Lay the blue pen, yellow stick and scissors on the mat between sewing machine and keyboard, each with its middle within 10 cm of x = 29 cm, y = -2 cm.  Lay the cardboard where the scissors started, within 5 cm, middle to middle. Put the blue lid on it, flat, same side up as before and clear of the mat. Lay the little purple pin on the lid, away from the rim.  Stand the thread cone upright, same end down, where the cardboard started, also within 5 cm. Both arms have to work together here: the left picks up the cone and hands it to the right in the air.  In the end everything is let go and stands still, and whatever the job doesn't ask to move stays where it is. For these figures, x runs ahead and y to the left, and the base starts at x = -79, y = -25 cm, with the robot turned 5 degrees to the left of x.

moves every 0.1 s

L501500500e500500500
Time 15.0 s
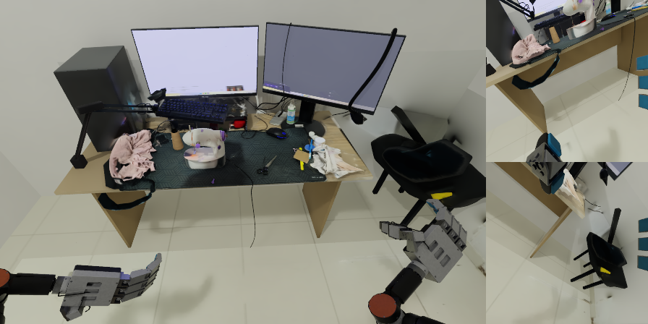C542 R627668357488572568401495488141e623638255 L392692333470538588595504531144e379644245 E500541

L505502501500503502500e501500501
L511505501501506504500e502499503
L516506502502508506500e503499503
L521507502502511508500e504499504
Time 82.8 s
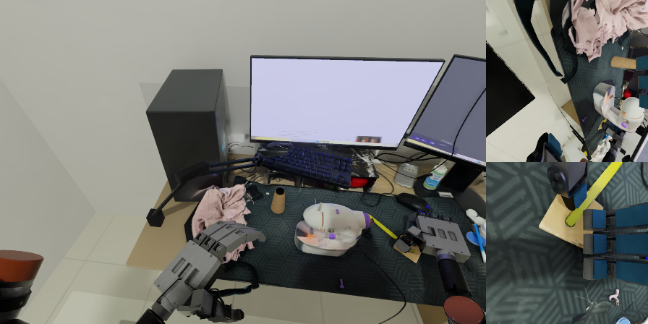C542 R636684351501600500417501443007e656624245 L494647305542591500511495599145e380623283 E500541

R500500502
hold
hold
hold
hold
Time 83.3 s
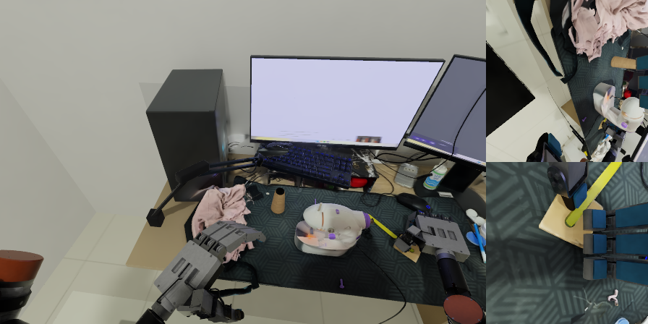C542 R636684352501600500418501443007e656624246 L494647305542591500511495599145e380623283 E500541

R500495501500499500516
R500490501500499500516
R498493506500501499510
R494498510500501497500
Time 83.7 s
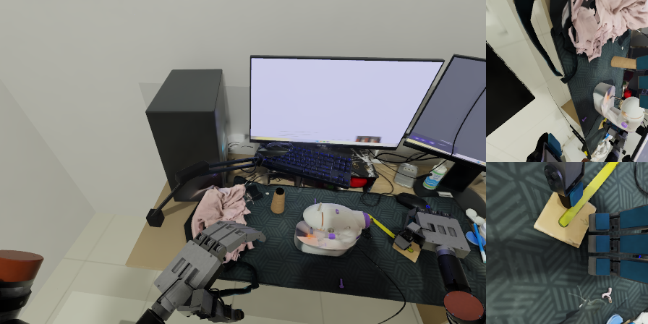C542 R635682353502600500418502443022e657624246 L494647305542591500511495599145e380623283 E500541

R492499512500501497500
R493499510500501498500
R493499510500500497500
R493500511499501496500
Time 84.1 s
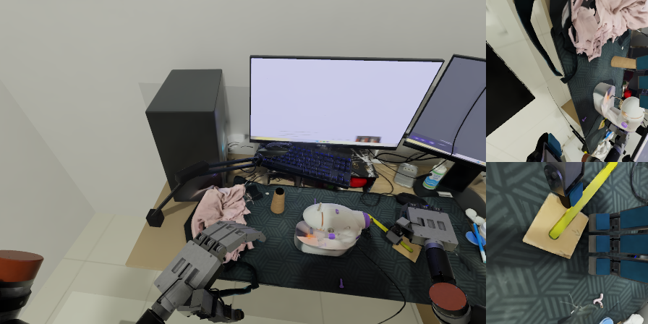C542 R632681358507600499417506444023e652626251 L494647305542591500511495599145e380623283 E500541

R492500511499501497500
R493500510500500498500
R497503505
R499506502
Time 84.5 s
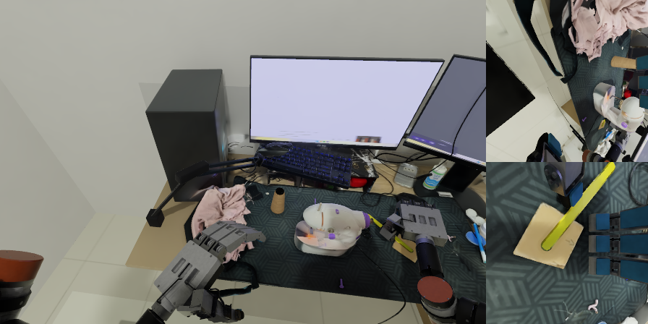C542 R630683361511599499417508445023e648627255 L494647305542591500511495599145e380623283 E500541

R500506501498500503496
R500505502496501506500
R501504502495501507492
R500504501494501508495
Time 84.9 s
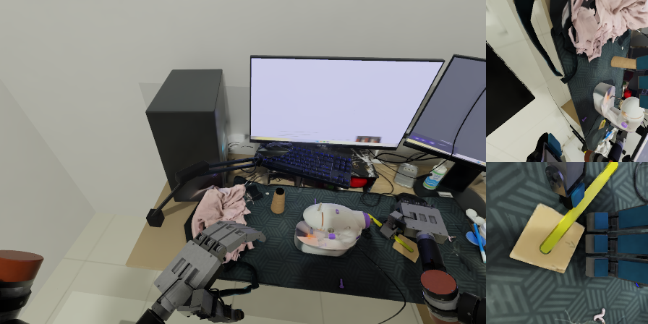C542 R630684362503600494416499445015e649627256 L494647305542591500511495599145e380623283 E500541

R500503500498500503496
R500500500500500500495
R500500500500500500500
R502506502
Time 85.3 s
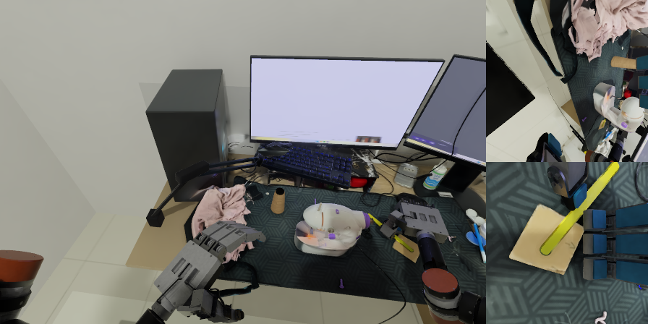C542 R630684363501600492416496445007e649626256 L494647305542591500511495599145e380623283 E500541

R503502503
R505503506
R505502505
R506504505
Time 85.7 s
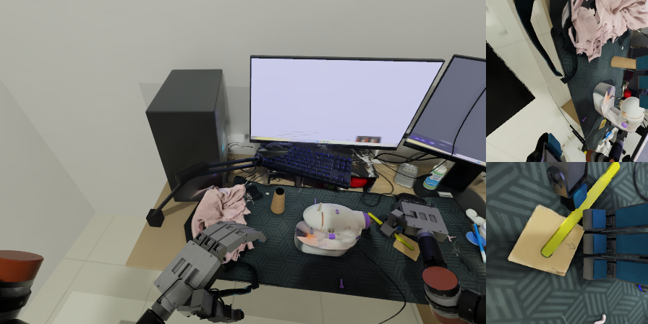C542 R631685364500600493417496445007e649626257 L494647305542591500511495599145e380623283 E500541

R502500501
R504504501
hold
hold
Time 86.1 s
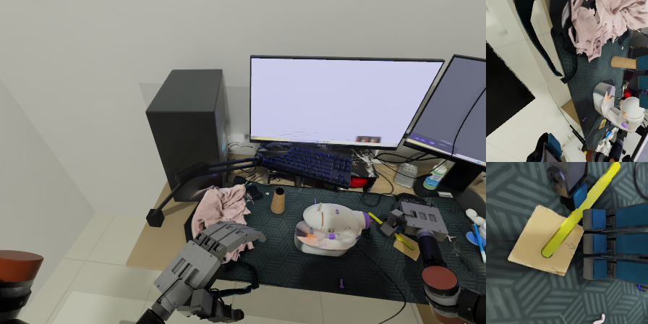C542 R631685364500600492417496445007e649626257 L494647305542591500511495599145e380623283 E500541

hold
hold
R501494499500500500514
R502488499500500500514
R505491495501501498510
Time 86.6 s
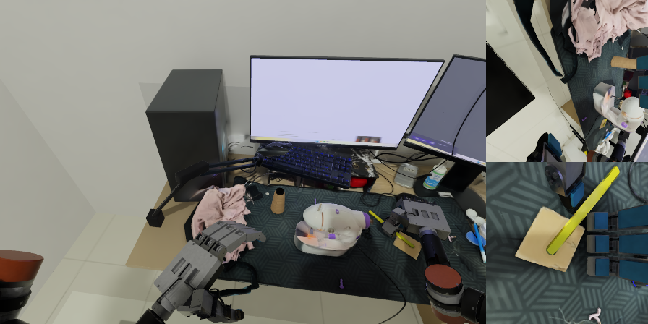C542 R632683364501600492417496445017e650625257 L494647305542591500511495599145e380623283 E500541

R509496491503501497505
R509498490503500497500
R510498490503501496500
R506499494502501498500
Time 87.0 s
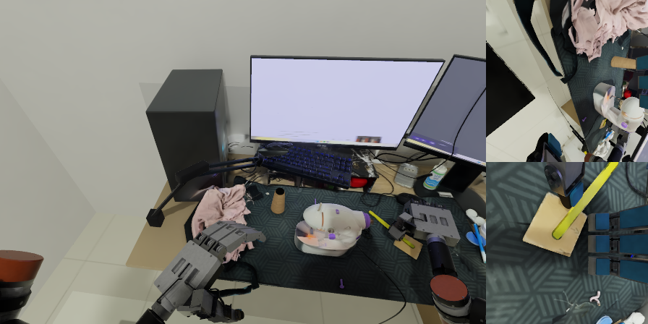C542 R636681360506600497416503446021e652625253 L494647305542591500511495599145e380623283 E500541

R505500494502500498500
R508498491503501497500
R510499489503501497500
R510499490503500497500
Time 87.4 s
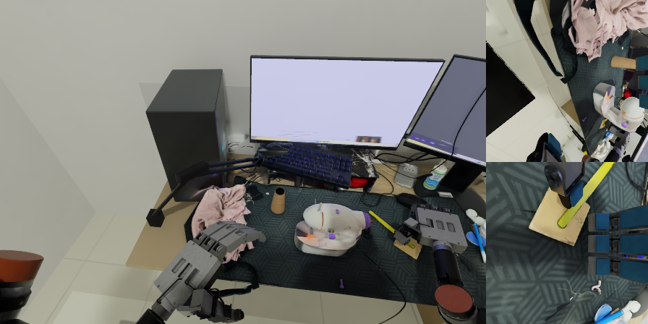C542 R639680356510599502415509447021e654625249 L494647305542591500511495599145e380623283 E500541

R507499493502500497500
R506499493502501497507
R509499491502501497507
R510499490503501497500
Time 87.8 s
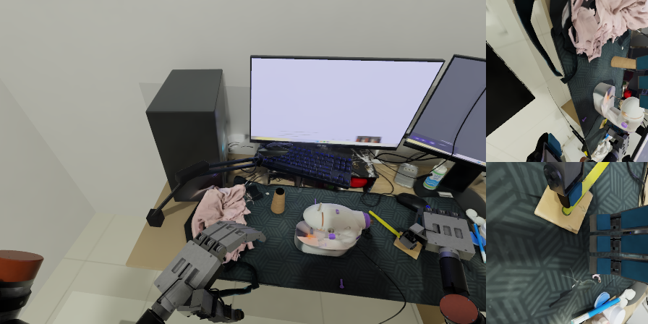C542 R643679353514599506415515449027e655625247 L494647305542591500511495599145e380623283 E500541

R509498490503501497500
R506500493502500498500
R507500493502501497505
R509499490503501496505
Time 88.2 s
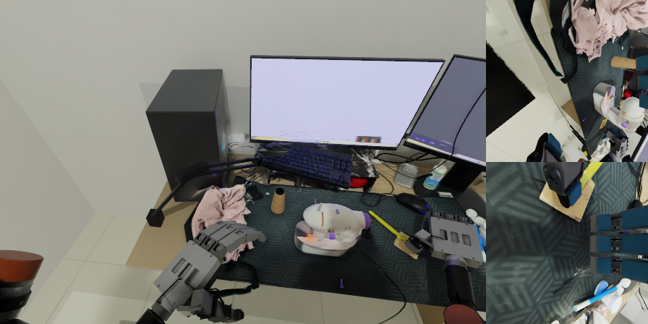C542 R646679349519598510416521451030e656624244 L494647305542591500511495599145e380623283 E500541

R509499490503501497500
R509499491503501497500
R506500494
R503505497
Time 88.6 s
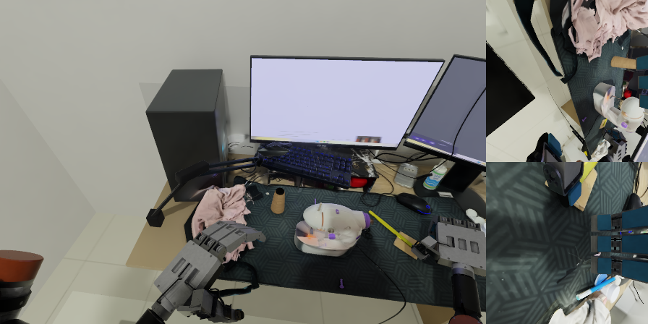C542 R649679346522597513416526452030e657624242 L494647305542591500511495599145e380623283 E500541

R501508499
R500505499
R500503499
R500503500
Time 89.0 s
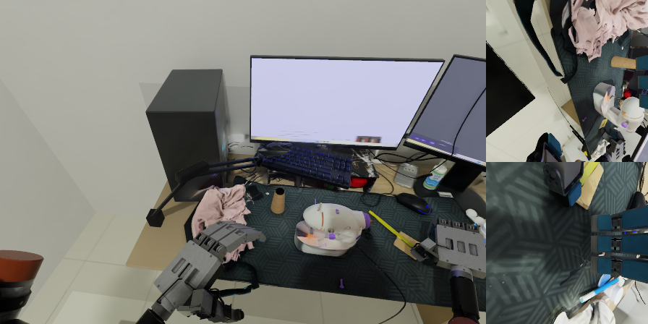C542 R649681346522597513416526452030e656625242 L494647305542591500511495599145e380623283 E500541

R498502503
R497501506
R497500506
R497499505
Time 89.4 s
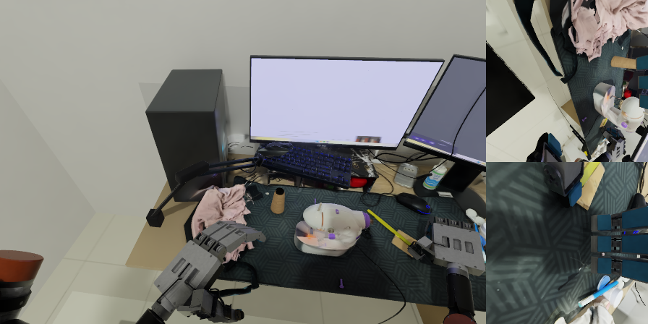C542 R648681348522597513416526452030e655625244 L494647305542591500511495599145e380623283 E500541

R497500504
R497500504
R498500504
R498500504
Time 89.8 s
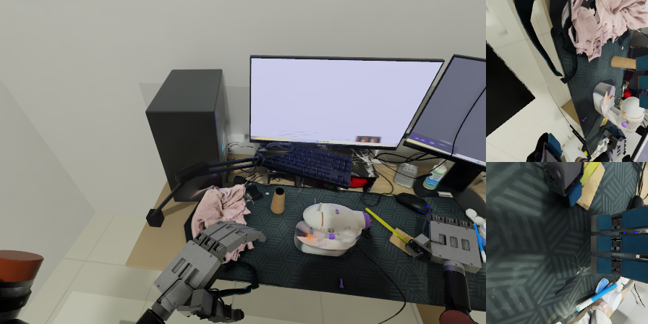C542 R647681350522597513416526452030e654626245 L494647305542591500511495599145e380623283 E500541

R498500503
R498500503
R499500502
R499500502
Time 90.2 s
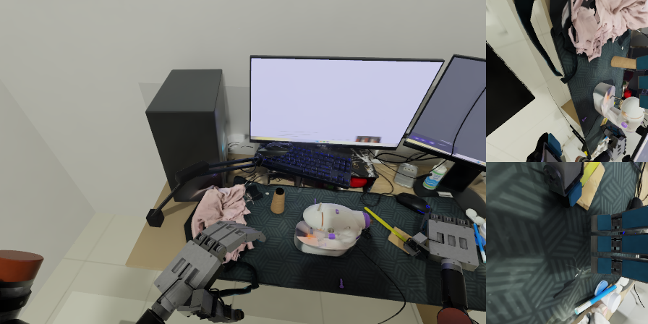C542 R647682351522597513416526452030e653626246 L494647305542591500511495599145e380623283 E500541

R499500502
R499500502
R498500502
R498500502
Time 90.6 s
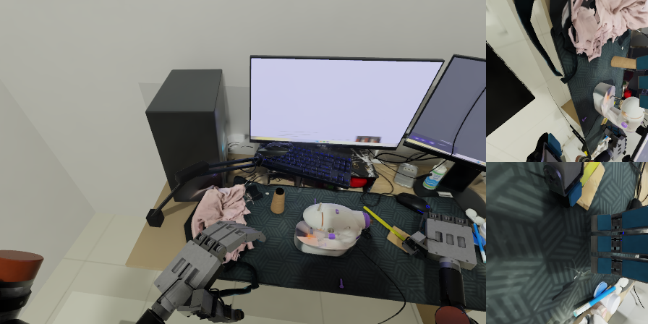C542 R646682352522597513416526452030e653627247 L494647305542591500511495599145e380623283 E500541

R499500502
R499500502
R499500502
R499500502
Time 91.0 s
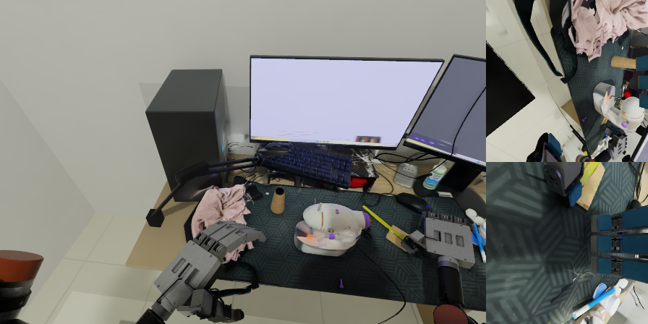C542 R646682352522597513416526452030e652627247 L494647305542591500511495599145e380623283 E500541

R499500502
R499500502
hold
hold
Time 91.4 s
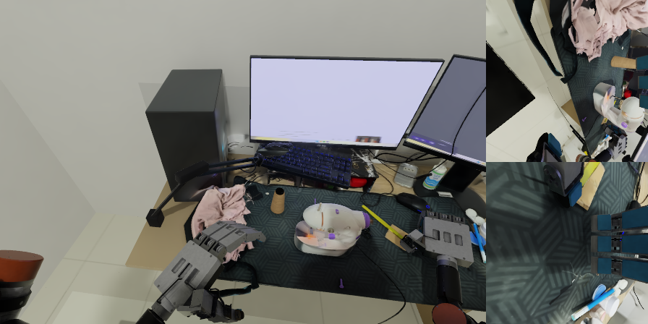C542 R645682353522597513416526452030e652627247 L494647305542591500511495599145e380623283 E500541

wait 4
R500501500
R501501494
R503500489
R505501487
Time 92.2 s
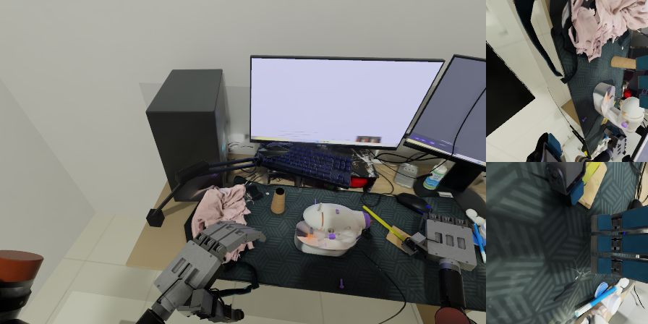C542 R646682351522597513416526452030e653627246 L494647305542591500511495599145e380623283 E500541

R504501489
R504500489
R504500488
R505500487
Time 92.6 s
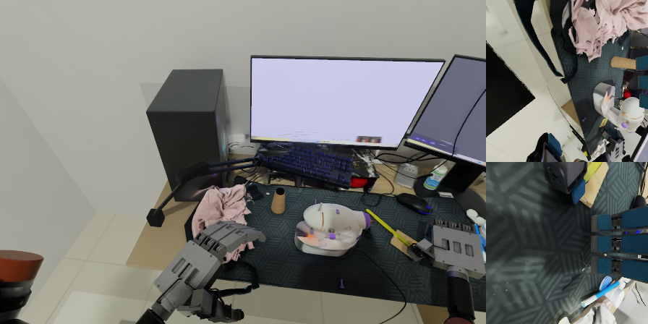C542 R647682345522597513416526452029e655625242 L494647305542591500511495599145e380623283 E500541

R504500490
R504500490
R504500487
R504500486
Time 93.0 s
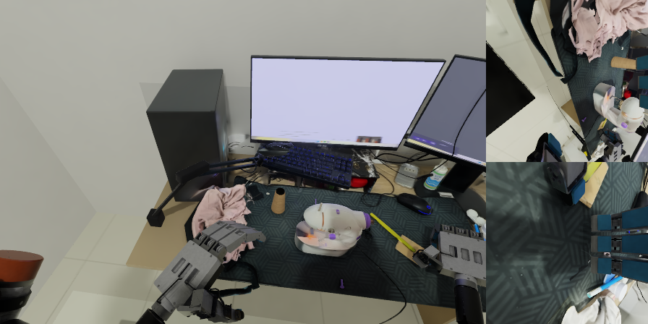C542 R649682340522597513416526452030e657624239 L494647305542591500511495599145e380623283 E500541

R504500490
R504500491
R504500489
R504501489
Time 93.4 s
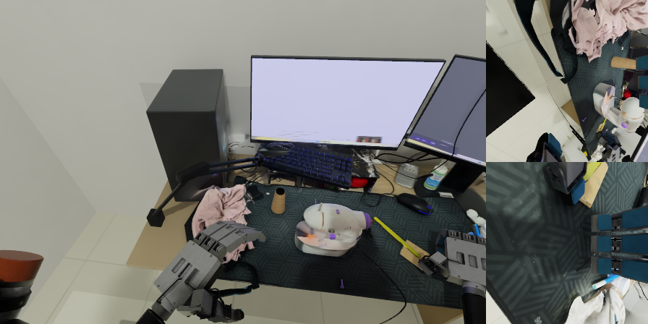C542 R650682336522597513416526452030e659623236 L494647305542591500511495599145e380623283 E500541

R503500490
R502500493
R502500494
R503500493
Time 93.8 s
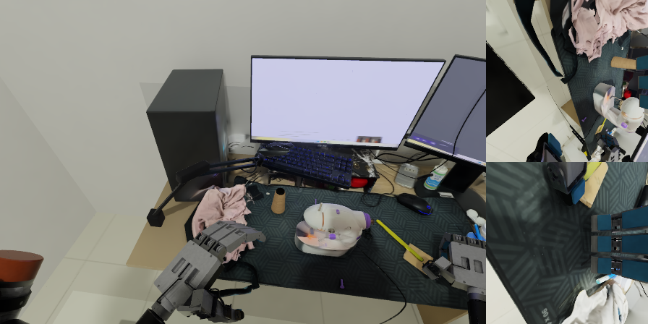C542 R652682332522597513416526452030e660622233 L494647305542591500511495599145e380623283 E500541

R503500493
R502500494
R502500495
R502500495
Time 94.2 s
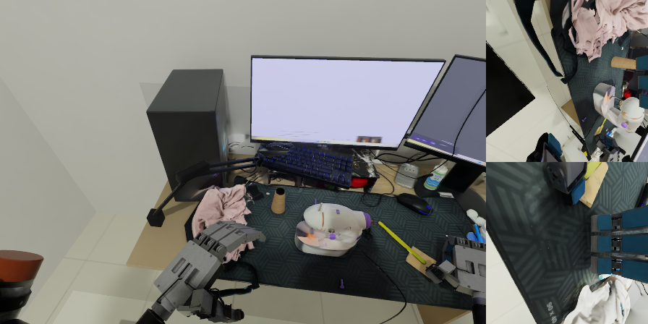C542 R652682330522597513416526452030e661621232 L494647305542591500511495599145e380623283 E500541

R501500495
R501500496
R502500497
R501497498
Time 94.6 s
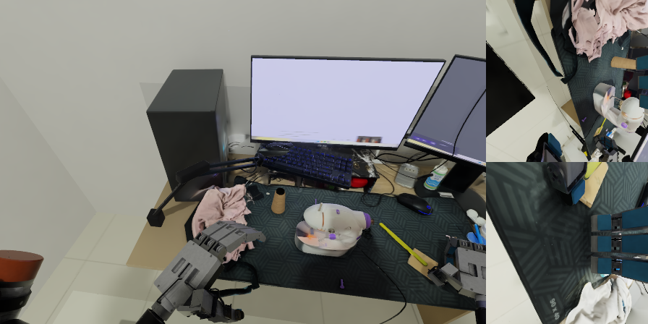C542 R653682328522597513416526452030e661621231 L494647305542591500511495599145e380623283 E500541

R500493499
R500492500
R501492500
R501496500
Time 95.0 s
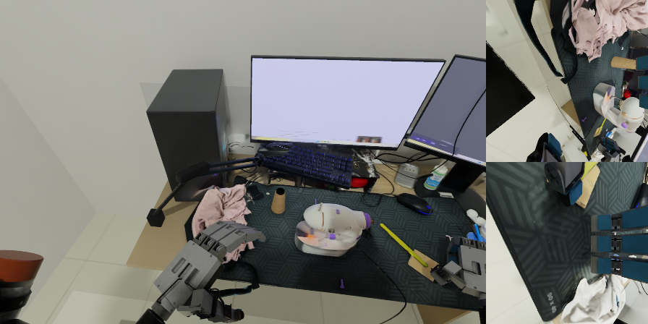C542 R653679328522597513416526452031e663620230 L494647305542591500511495599145e380623283 E500541

hold
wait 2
R496501503500502499500
R493503505500503499500
R492504506500503500500
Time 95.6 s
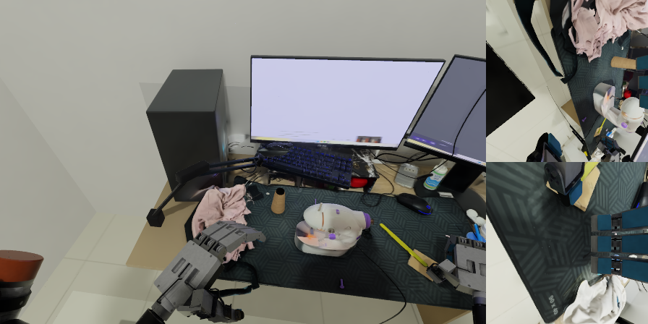C542 R651680329524596512415527455031e660622231 L494647305542591500511495599145e380623283 E500541

R493503505500503500500
R495502503
R498502501
R500503501
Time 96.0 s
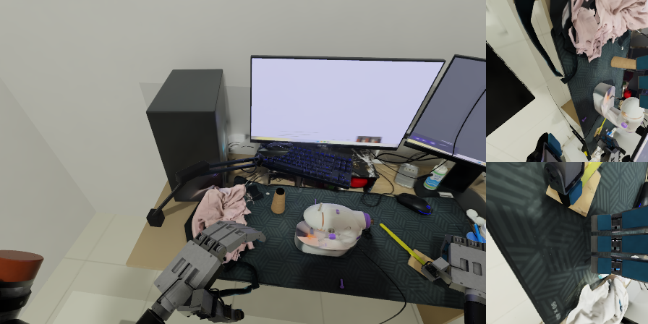C542 R650681331524596512414527457031e658624233 L494647305542591500511495599145e380623283 E500541

R499502503
R497500505
R497500505
R498500504
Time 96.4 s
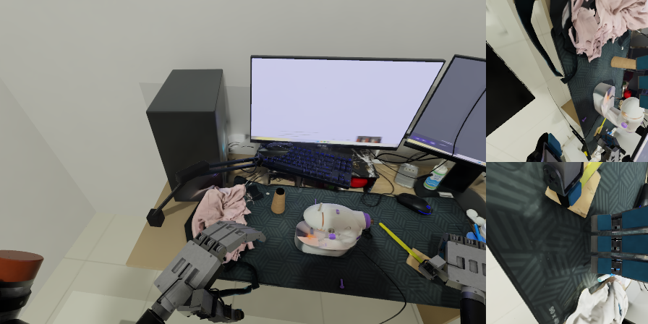C542 R649681332524596512414527457031e657625234 L494647305542591500511495599145e380623283 E500541

R498500504
R498500504
R498499504
R499499504
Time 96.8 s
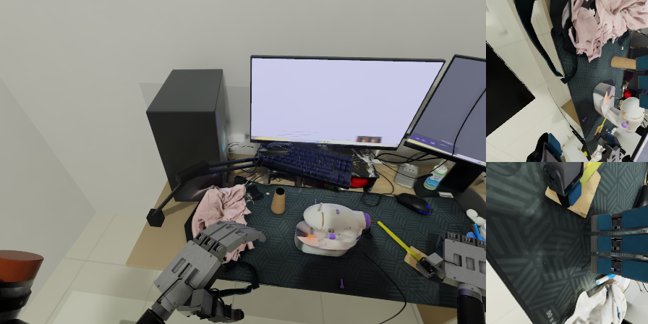C542 R648681334524596512414527457031e656625235 L494647305542591500511495599145e380623283 E500541

R499500503
R499500502
R499500502
R499500502
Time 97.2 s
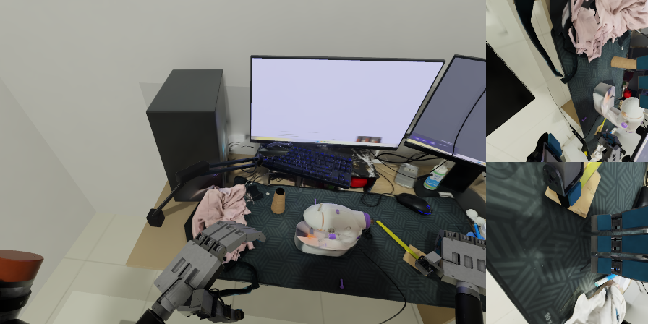C542 R648681335524596512414527457031e655626236 L494647305542591500511495599145e380623283 E500541

R499500502
R499500502
R499500502
R499500502
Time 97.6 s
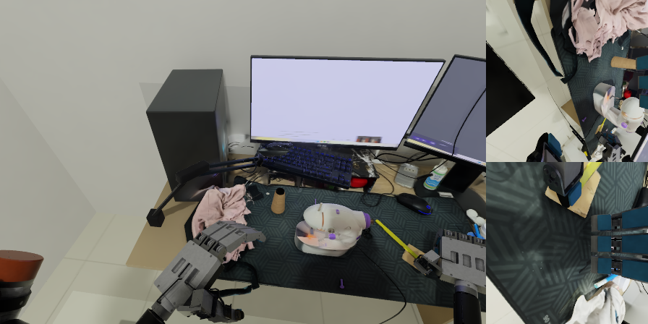C542 R647681336524596512414527457031e655626237 L494647305542591500511495599145e380623283 E500541

R499500502
R499500502
R499500503
R499500503
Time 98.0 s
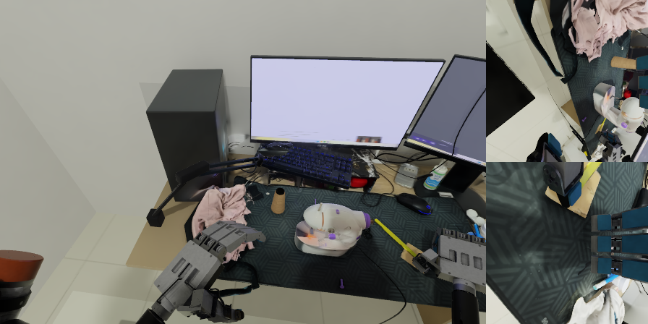C542 R647681337524596512414527457031e655626237 L494647305542591500511495599145e380623283 E500541

R499500502
hold
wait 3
R500498499
R500497499
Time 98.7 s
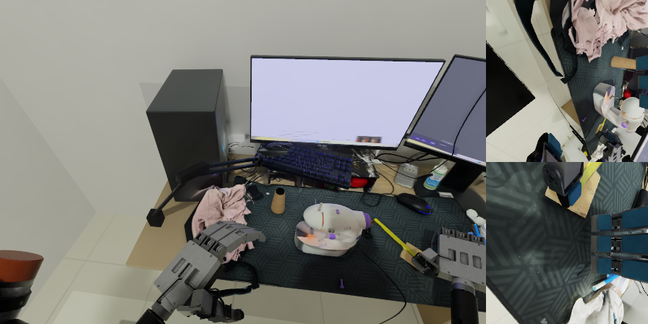C542 R647681337524596512414527457031e655626238 L494647305542591500511495599145e380623283 E500541

R500498501
R499499503
R498500504
R498500504
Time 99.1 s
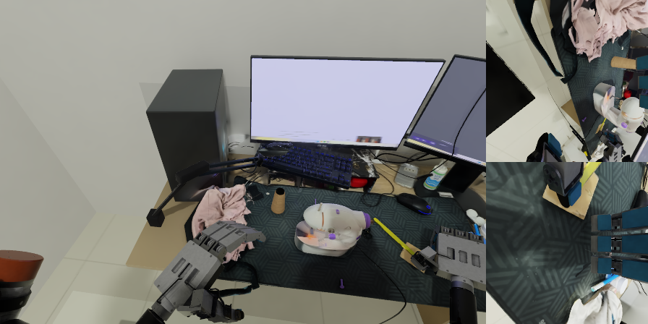C542 R646680338524596512414527457031e654626238 L494647305542591500511495599145e380623283 E500541

R499500503
R499500503
R499500502
R499500502
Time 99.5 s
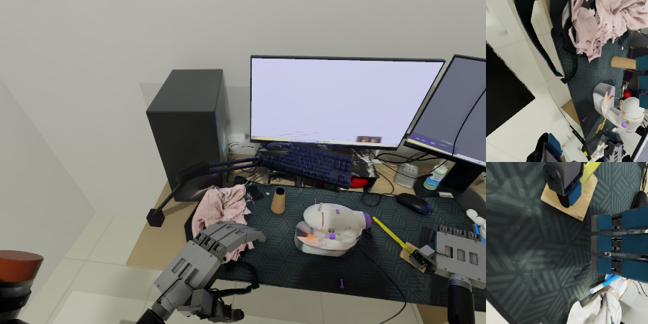C542 R646680339524596512414527457031e654627239 L494647305542591500511495599145e380623283 E500541

R499500502
R499499502
R499499502
R499500502
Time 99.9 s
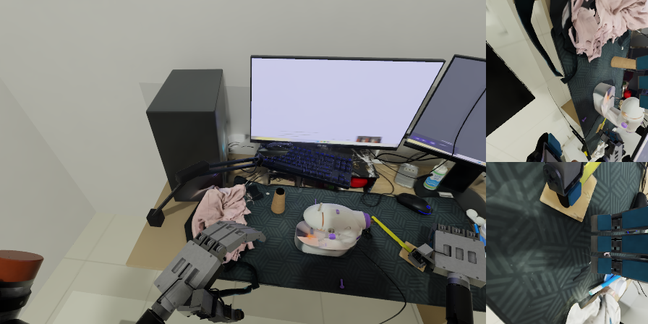C542 R645680340524596512414527457031e653627240 L494647305542591500511495599145e380623283 E500541

R499500503
R499500503
R499500502
R499500502
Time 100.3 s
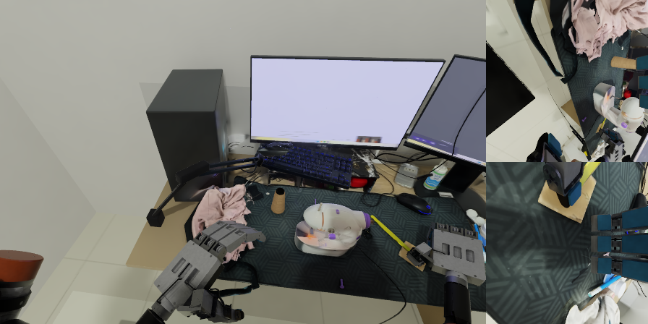C542 R645680341524596512414527457031e653627241 L494647305542591500511495599145e380623283 E500541

R499500502
hold
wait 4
R497500506
R495500511
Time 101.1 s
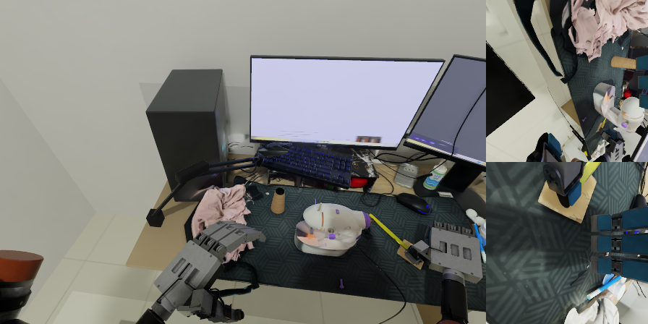C542 R644681343524596511414527457031e652628242 L494647305542591500511495599145e380623283 E500541

R494499513
R494499513
R494500511
R495500510
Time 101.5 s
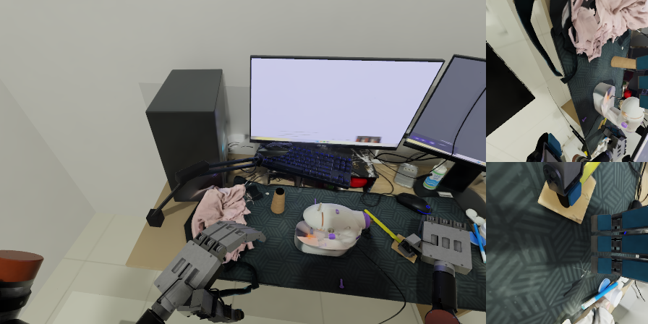C542 R642681349524596511414527457031e649629246 L494647305542591500511495599145e380623283 E500541

R495499510
R495499509
R496500508
R497500507
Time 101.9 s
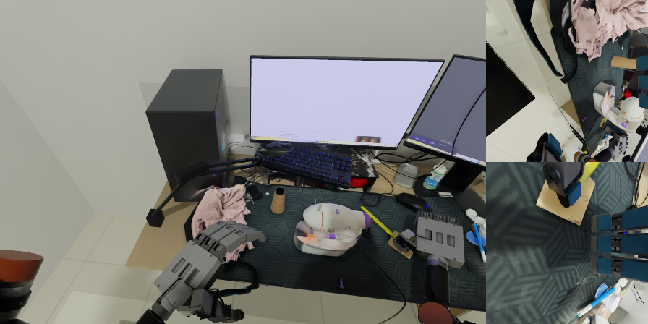C542 R640680352524596511414527457031e647630249 L494647305542591500511495599145e380623283 E500541

R497499506
R497499506
R497500506
R498500504
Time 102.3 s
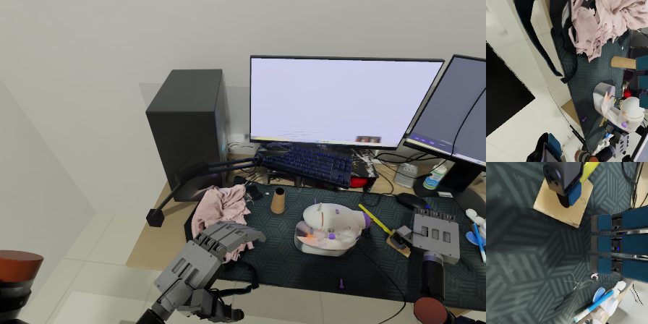C542 R639680355524596511414527457031e645630251 L494647305542591500511495599145e380623283 E500541

R497496506
R496493509
R495492510
R497494507
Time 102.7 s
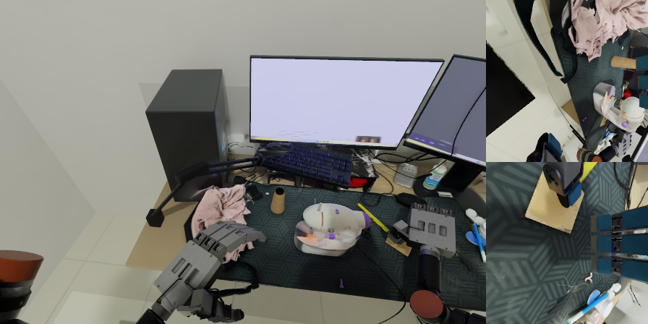C542 R637678358524596511414527457031e644630253 L494647305542591500511495599145e380623283 E500541

R499497503
hold
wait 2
R501502495
R502504489
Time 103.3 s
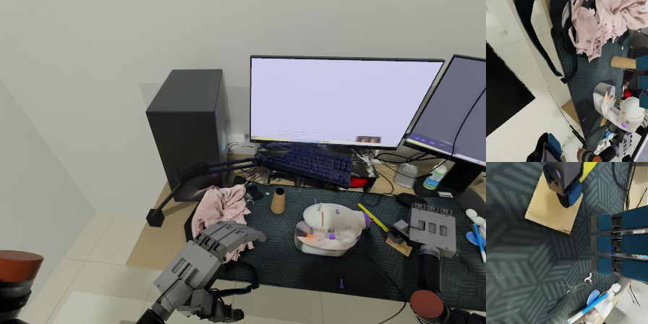C542 R637678358524596512414527457031e644630253 L494647305542591500511495599145e380623283 E500541

R501504491
R501505491
R502505489
R502504492
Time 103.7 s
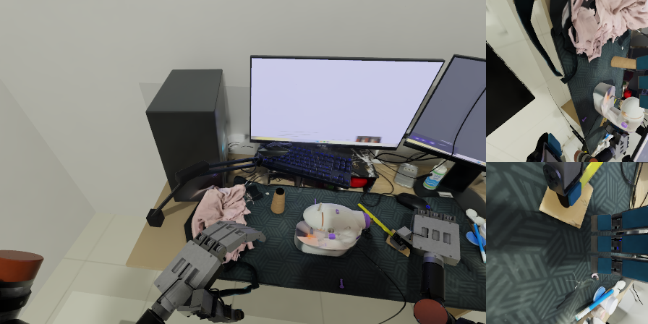C542 R638680353524596512414527457031e645630250 L494647305542591500511495599145e380623283 E500541

R500503497
R500503499
R500504499
R500505499
